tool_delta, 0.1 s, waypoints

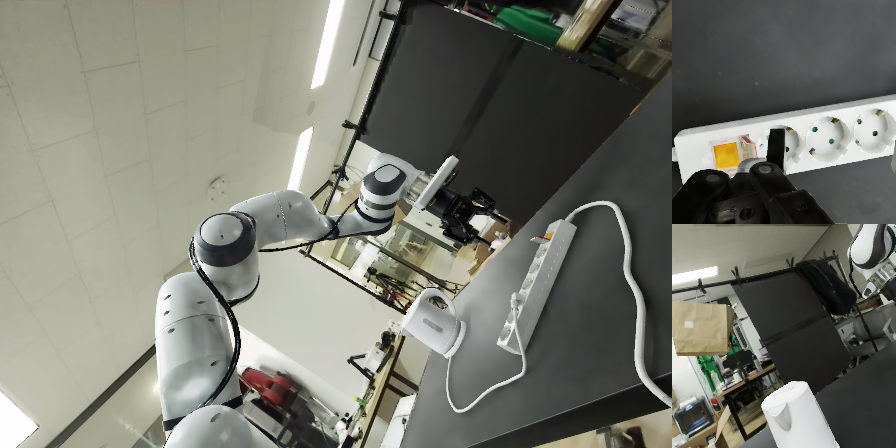R 394 191 732, -16 96 -21, -96 -11 24, 60. Camera 345, 29 -17 94, 51 86 0

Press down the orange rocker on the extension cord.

R476476520500504490499
